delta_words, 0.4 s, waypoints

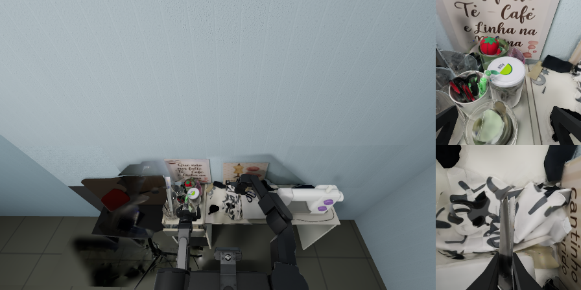R 94 1172 606, -23 97 5, 19 0 98, 14. L -215 1124 487, 1 38 93, 100 -2 -1, 99. Camera 1292, -3 74 67, 100 3 0

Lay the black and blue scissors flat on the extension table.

R right 66 down 4 ccw 4 tipright 1 close 14
